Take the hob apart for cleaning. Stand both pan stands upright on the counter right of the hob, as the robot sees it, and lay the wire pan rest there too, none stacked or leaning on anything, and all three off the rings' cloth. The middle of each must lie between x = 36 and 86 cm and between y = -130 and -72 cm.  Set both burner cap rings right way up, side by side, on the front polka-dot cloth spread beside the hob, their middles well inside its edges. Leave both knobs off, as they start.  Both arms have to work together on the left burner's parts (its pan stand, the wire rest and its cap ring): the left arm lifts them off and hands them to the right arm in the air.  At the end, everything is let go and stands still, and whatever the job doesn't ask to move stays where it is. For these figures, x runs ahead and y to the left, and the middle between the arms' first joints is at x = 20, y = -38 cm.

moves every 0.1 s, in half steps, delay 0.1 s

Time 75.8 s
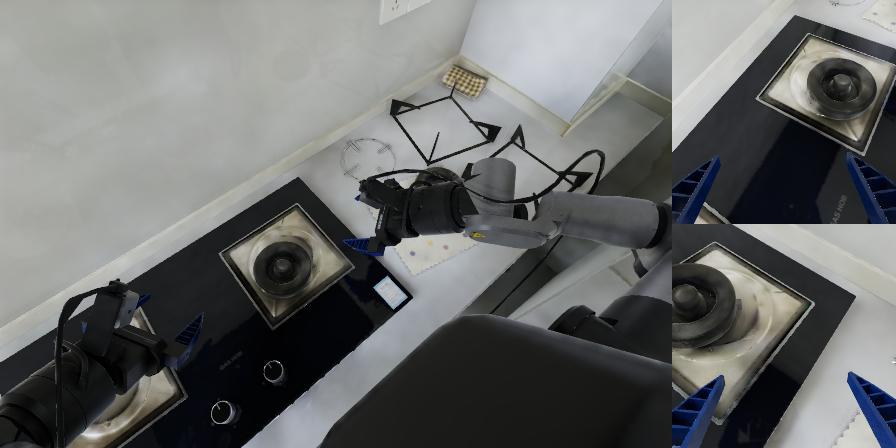C560 R504666348428564526522486597097e617611309 L432649297525562575595500468097e418625183

R444500454500486500500
R442500453500486500500
R442500453500486502500
R446500456500486502500
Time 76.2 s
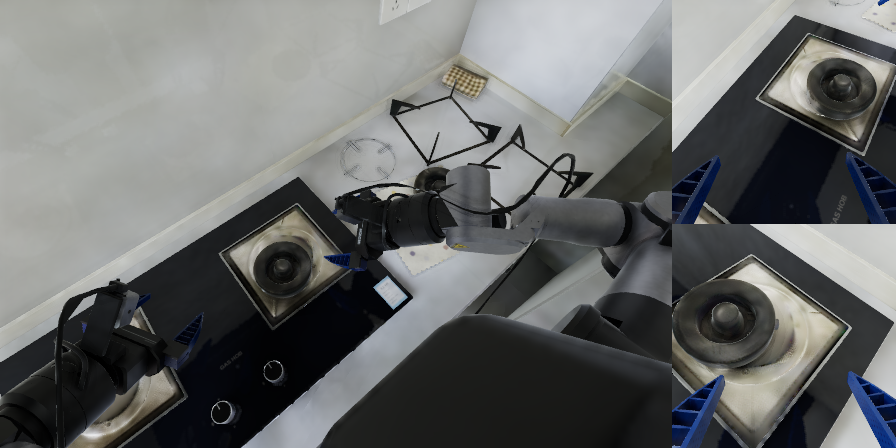C560 R494666340426564520514486598097e611616313 L432649297525562575595500468097e418625183

R451500459498488500500
R457500464500488500500
R460500468500490502500
R466502471498492500500e469530506
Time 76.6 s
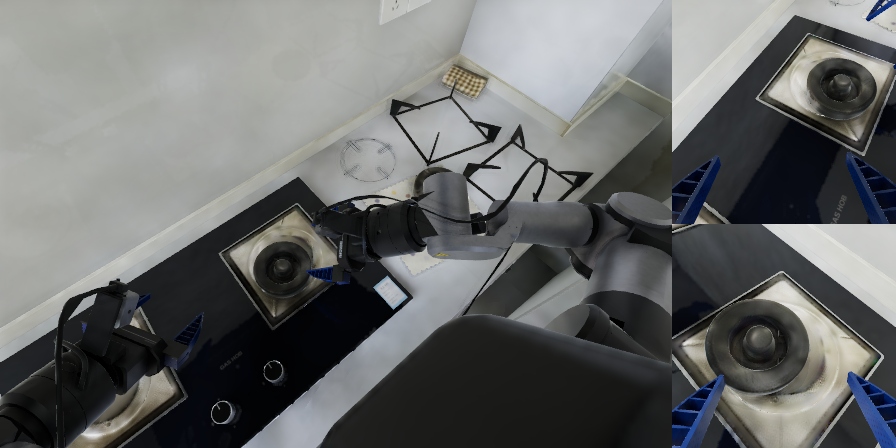C560 R485666332424564513506486599097e604622316 L432649297525562575595500468097e418625183

R469502475498492500500
R471500478500494502500
R477504479500494500500
R479502479498494500500
